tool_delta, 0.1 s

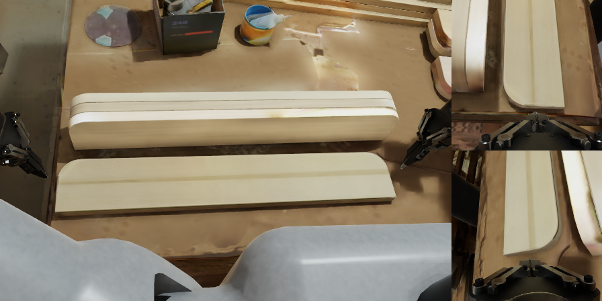R 452 703 374, -46 76 -47, -9 48 87, 0. L -200 699 306, 44 88 -19, 10 -26 -96, 0. Camera 741, 13 87 47, 99 -15 0

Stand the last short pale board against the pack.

R500498504502500501500 L496501502493500497500
